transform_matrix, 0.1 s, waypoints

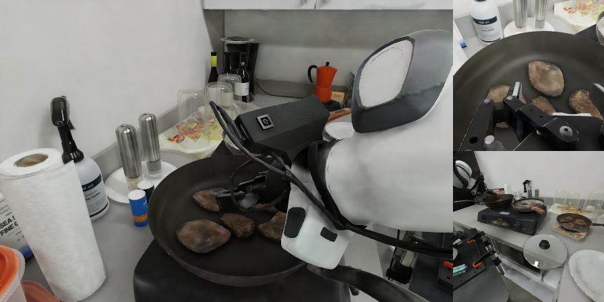R 469 359 215, 82 -19 -54, -23 -97 0, 87. Camera 257 649 481, 56 -68 -48, -77 -64 1
matrix: 0.526 -0.231 0.819 0.469 -0.124 -0.973 -0.195 0.359 0.841 0.001 -0.540 0.215; gripper: 0.087

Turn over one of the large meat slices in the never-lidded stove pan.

matrix: 0.531 -0.234 0.815 0.517 -0.125 -0.972 -0.199 0.347 0.838 0.004 -0.545 0.194
